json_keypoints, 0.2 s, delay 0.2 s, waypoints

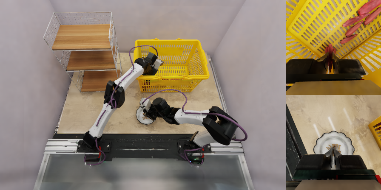R 197 -9 43, 31 72 -63, 92 -39 0, 5. L 464 -41 61, 34 -32 -88, -65 -76 3, 12. Camera -162 17 957, 48 -1 -88, 0 -100 1
{"right": {"points": [160.0, -94.5, 118.5, 185.4, -3.8, 43.1, 208.3, -13.5, 43.2]}, "left": {"points": [423.1, -2.6, 166.8, 453.1, -53.5, 61.1, 474.2, -29.1, 60.3]}}

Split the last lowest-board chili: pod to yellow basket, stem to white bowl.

{"right": {"points": [160.0, -94.5, 118.5, 186.1, -4.1, 43.1, 207.7, -13.3, 43.2]}, "left": {"points": [421.2, -7.1, 161.9, 454.3, -54.0, 55.4, 473.5, -30.6, 55.4]}}
